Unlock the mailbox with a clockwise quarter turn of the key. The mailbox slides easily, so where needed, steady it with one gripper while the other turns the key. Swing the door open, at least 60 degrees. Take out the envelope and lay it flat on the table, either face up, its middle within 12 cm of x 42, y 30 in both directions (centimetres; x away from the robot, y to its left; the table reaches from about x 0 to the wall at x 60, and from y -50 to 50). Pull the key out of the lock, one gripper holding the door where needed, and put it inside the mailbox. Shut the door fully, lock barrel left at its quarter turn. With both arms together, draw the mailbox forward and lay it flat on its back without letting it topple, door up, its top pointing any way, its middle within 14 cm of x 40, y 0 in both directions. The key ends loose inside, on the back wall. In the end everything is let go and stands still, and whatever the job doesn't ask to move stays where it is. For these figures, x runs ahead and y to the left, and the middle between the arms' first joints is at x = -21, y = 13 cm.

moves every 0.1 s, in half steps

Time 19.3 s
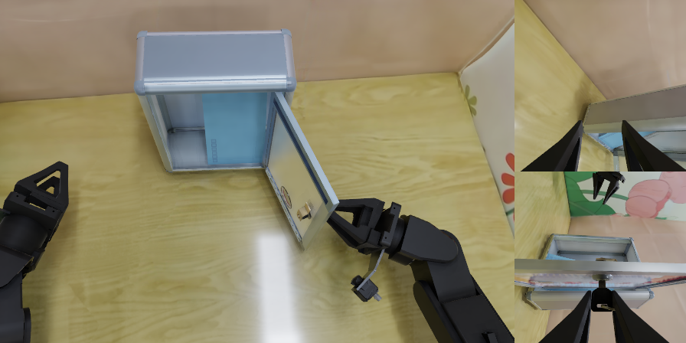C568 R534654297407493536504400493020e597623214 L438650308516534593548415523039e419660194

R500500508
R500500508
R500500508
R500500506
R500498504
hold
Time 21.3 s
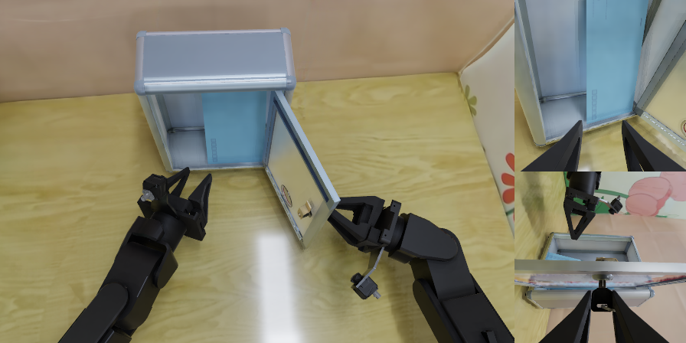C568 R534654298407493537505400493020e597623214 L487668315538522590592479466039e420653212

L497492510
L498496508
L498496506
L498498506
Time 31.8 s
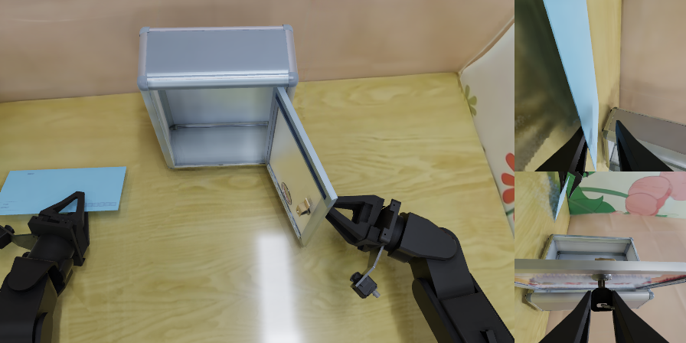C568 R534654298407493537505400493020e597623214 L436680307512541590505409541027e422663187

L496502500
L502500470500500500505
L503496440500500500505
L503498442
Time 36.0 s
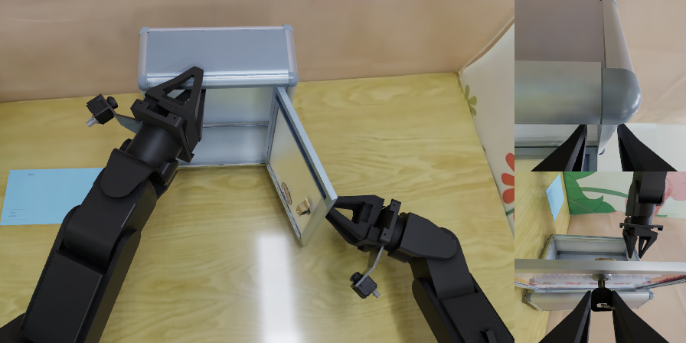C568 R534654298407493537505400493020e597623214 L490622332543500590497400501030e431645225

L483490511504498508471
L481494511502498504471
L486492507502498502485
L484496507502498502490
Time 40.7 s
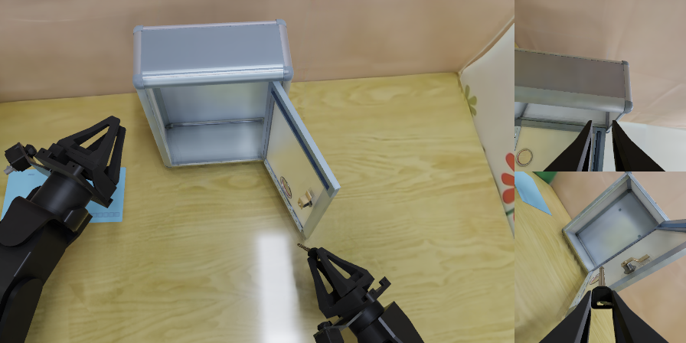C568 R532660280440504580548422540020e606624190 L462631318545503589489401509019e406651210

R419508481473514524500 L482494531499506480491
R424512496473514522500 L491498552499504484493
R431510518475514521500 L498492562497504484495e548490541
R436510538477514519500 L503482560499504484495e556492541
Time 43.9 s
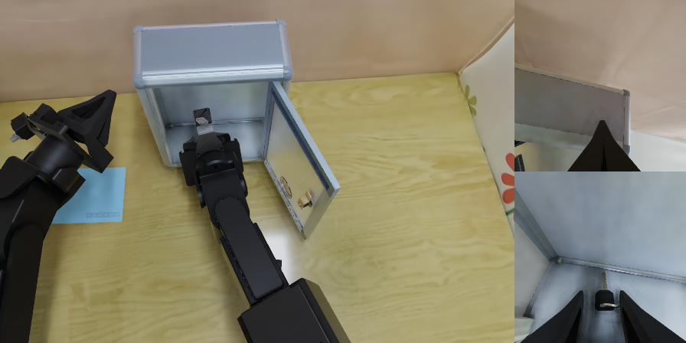C568 R486684339477558578596500528036e537639237 L458633331549500587475404514000e417650216

R498504498
hold
R507480482
R512460463
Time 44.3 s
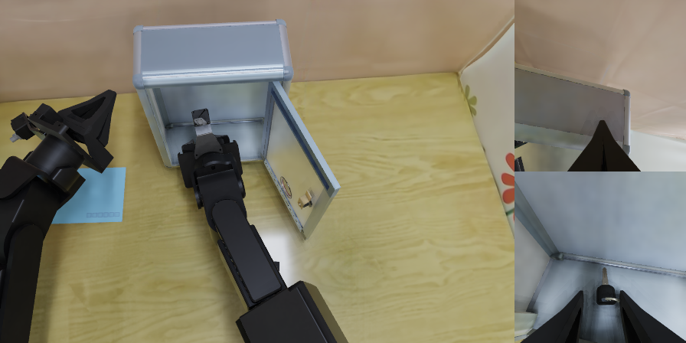C568 R485683336478560577596500528036e538640236 L458633331549500587475404514000e417650216

R513448447506496502500
R535456444508498500500
R537468450506500500500
R533474448508496502495
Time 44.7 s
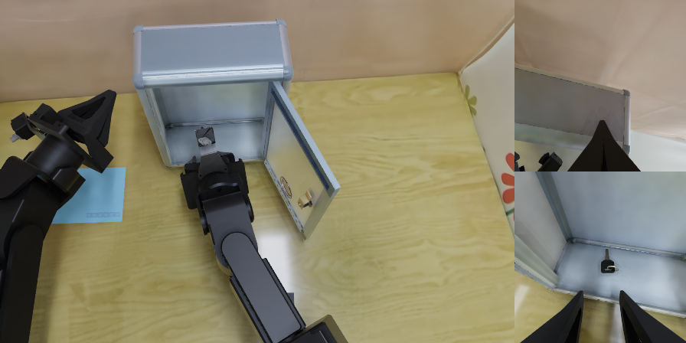C568 R488677326476559577596501529035e546647226 L458633331549500587475404514000e417650216

R537472444512494503495
R550480439510494503495
R552486435510494501491
R548482437512494503495
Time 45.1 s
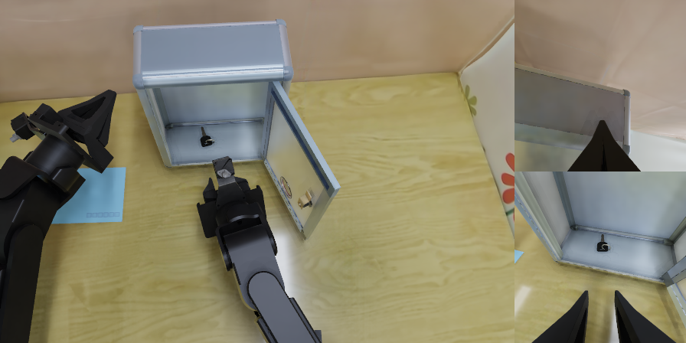C568 R495674314472553580594501533024e556652214 L458633331549500587475404514000e417650216

R544478436512492503500
R546478437510492503492
R546480435510492503491
R544480440510492503494
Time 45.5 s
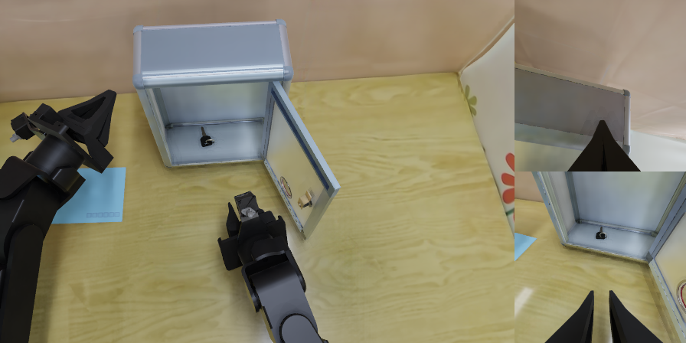C568 R502672303467548581593501537015e565653203 L458633331549500587475404514000e417650216

R530486458506496502500
R528486468506496500495
R522484469508496502495
R530492468504496500500
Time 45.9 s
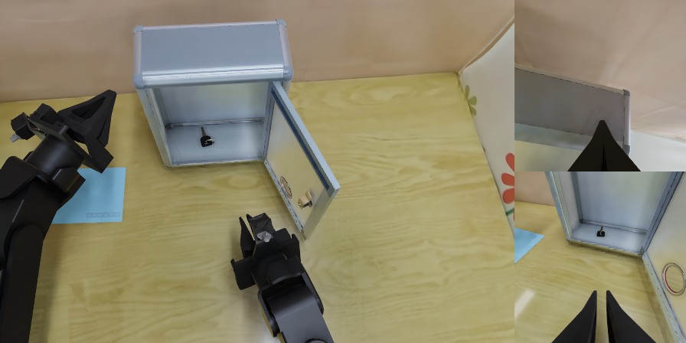C568 R506670296464543582592501540009e571653196 L458633331549500587475404514000e417650216

R524498469
R519492477504498500500
R517488483
R517496481502496498500
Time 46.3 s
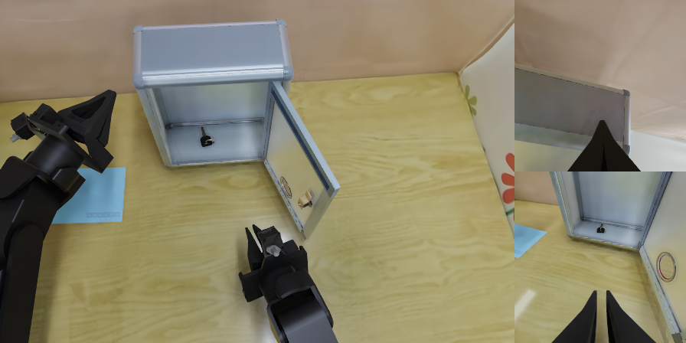C568 R508669291462542582591502541009e575653191 L458633331549500587475404514000e417650216

R517494483
R519494483
R515494483502498500500
R511496487
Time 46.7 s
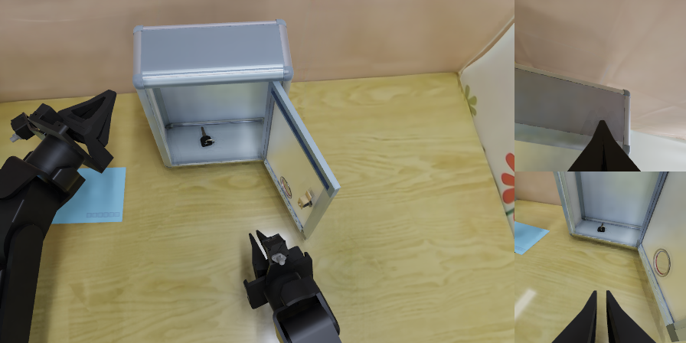C568 R510669289461542582591501542009e577652189 L458633331549500587475404514000e417650216

R510498493
R508496496
R508496496
R508496496
R508494496
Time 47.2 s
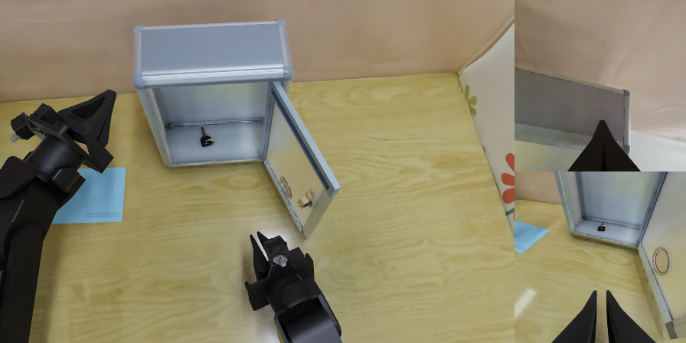C568 R510669289461541582591501542009e577652189 L458633331549500587475404514000e417650216

R508496496
R504500496
hold
hold
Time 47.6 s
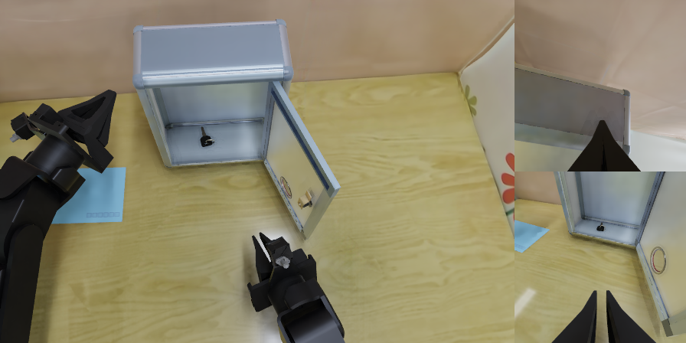C568 R511669288461541582590501543009e580650188 L458633331549500587475404514000e417650216

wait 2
R525498487508488504500
R552496473514476509500
R567512480506486498500
R567516484506486498500
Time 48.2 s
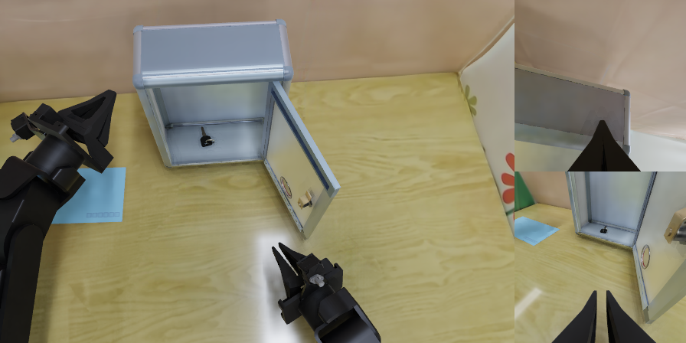C568 R519667284450534579585500553009e589644184 L458633331549500587475404514000e417650216

R553506477512476509500
R561518484504486498500
R578526503500490496491
R566508506508478506491
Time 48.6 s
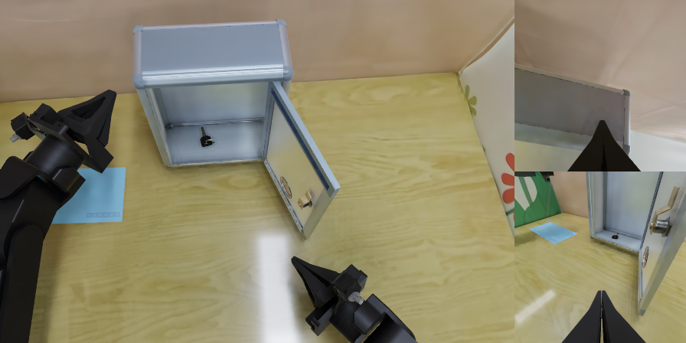C568 R526666278431522569571502570000e599635183 L458633331549500587475404514000e417650216

R573514516506486500500
R582514543504492496500
R563508550504486502500
R575512562504488500500
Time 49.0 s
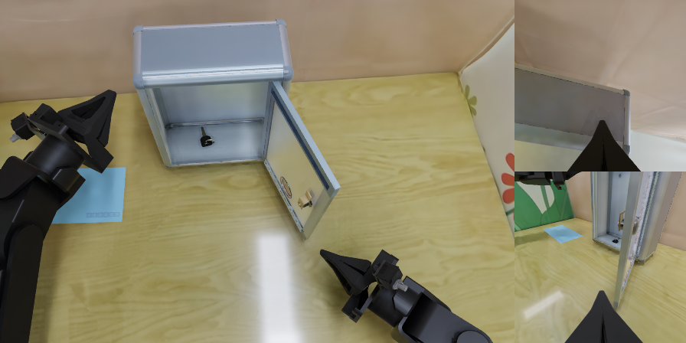C568 R537666283422516560561500579000e603629190 L458633331549500587475404514000e417650216

R559516546
R523520553496500496500
R483516557498492500500
R475502579502494502500
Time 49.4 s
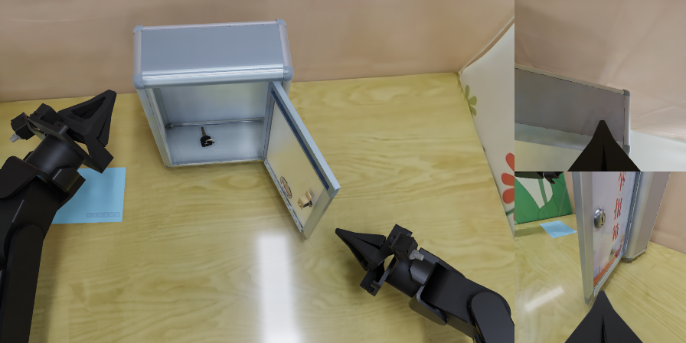C568 R542667293419517557557499582000e601627199 L458633331549500587475404514000e417650216

R445498553
R429514520498502500500
R424516496
R413504485500500506500
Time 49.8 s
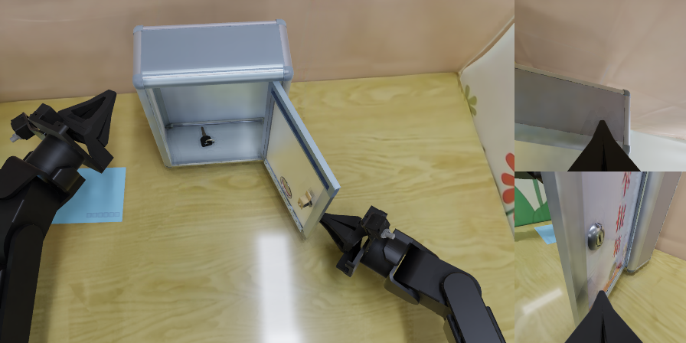C568 R533668298421518558559498581000e596631204 L458633331549500587475404514000e417650216

R415498485500506504500
R417496477
R411494485502502506500
R412494501502508504500
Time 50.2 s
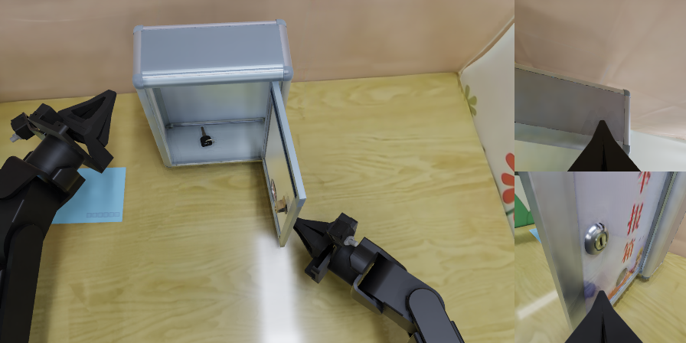C568 R521668297425519563564499577000e591638201 L458633331549500587475404514000e417650216

R416492497502506506500
R414494505502506506500
R417496517502508502500
R423494518502506504500
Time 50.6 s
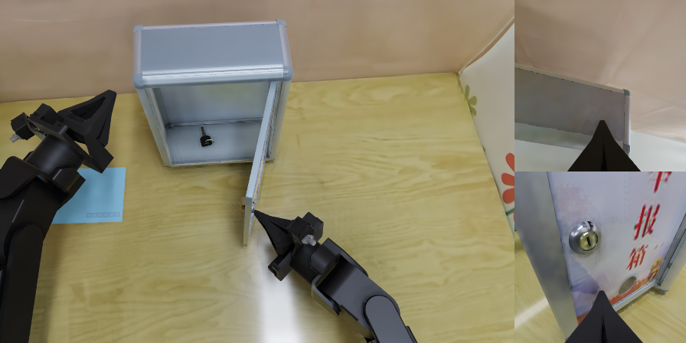C568 R508669299429519568569499572000e582645202 L458633331549500587475404514000e417650216

R422490526502506506500
R426492540502510502500
R430490540502508502500
R435494546502508504500
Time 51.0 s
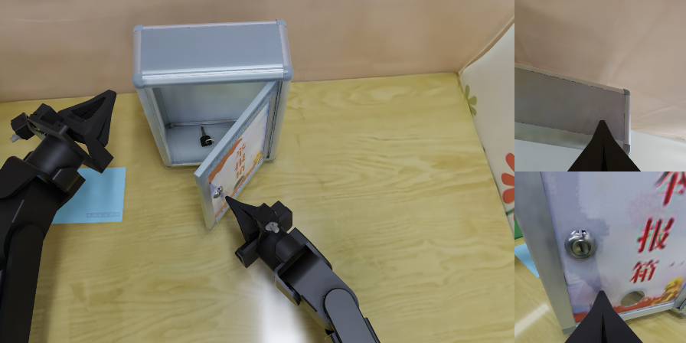C568 R498668304433517572573500568000e573649205 L458633331549500587475404514000e417650216

R445502557500510500500
R449504553498510502500
R450500559500510502500
R460504568500512500500
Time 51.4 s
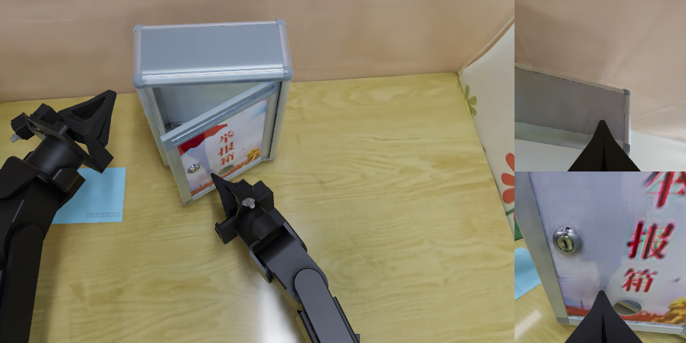C568 R492668316440516579580499561000e562650213 L458633331549500587475404514000e417650216

R467504554498508500500
R473500547498506500500
R479506545498506500500
R479506547
